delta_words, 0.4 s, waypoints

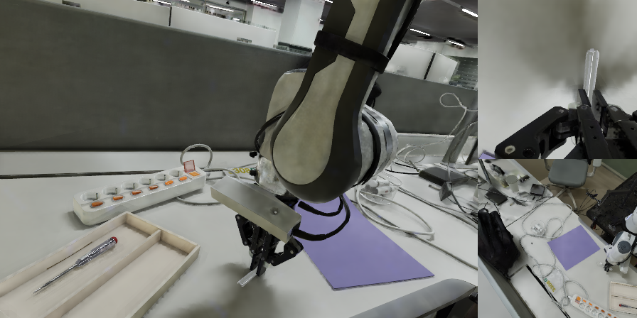R 100 353 405, 0 100 0, -76 0 65, 11. Camera 366, 6 36 93, 98 -18 0

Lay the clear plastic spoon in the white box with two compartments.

R left 8 up 58 near 5 tipaway 0 close 11
